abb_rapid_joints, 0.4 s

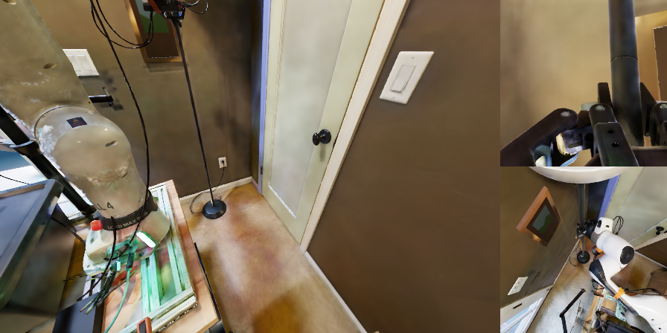R joints 21 -5 36 -104 9 152 -7, 617 -368 1326, 69 -37 -62, 47 88 0, 18. Camera -419 -138 1221, 69 -41 -59, -52 -85 -1
MoveAbsJ [21.3,-4.5,36.4,-103.8,8.5,151.8,-7.2], vmax, fine, tool0;
g_MoveTo 17.6;

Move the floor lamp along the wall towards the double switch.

MoveAbsJ [21.3,-4.3,36.5,-101.7,7.5,149.8,-6.2], vmax, fine, tool0;
g_MoveTo 0.0;
